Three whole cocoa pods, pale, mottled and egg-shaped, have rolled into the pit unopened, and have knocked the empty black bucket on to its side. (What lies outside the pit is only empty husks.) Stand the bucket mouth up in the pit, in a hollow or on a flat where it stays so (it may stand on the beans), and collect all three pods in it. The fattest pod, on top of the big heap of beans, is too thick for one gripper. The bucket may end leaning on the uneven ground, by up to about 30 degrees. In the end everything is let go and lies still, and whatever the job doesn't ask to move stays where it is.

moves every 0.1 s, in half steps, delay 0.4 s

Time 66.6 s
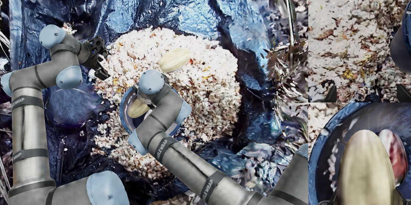C571 R488718324488598513569518430077 L446699358530594516542502409088

R502580505
R502566505
R503558503
R503552503
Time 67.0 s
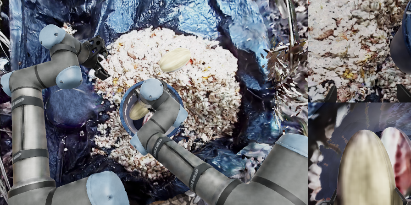C571 R488734326487598513568518429077 L446698358530594516542502409088

R503548503
R503544503
R503532503
R504522502
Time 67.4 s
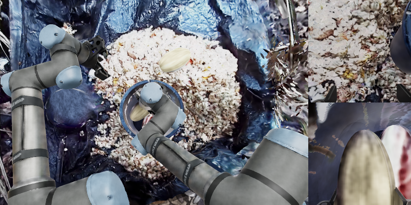C571 R488741326487598513568518429077 L446698358530594516542502409088

R506514501
R509512500
R510510498
R510510498
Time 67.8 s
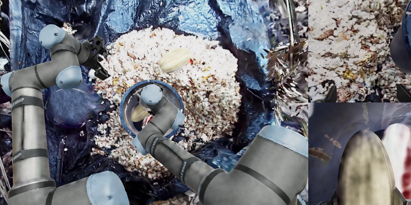C571 R487745327487598514568519429077 L446698358530594516542502409088

R510510498
R510510498
R510508498497500497514
R510508498497500497511
R510508498497500497511
R511506496499502497511
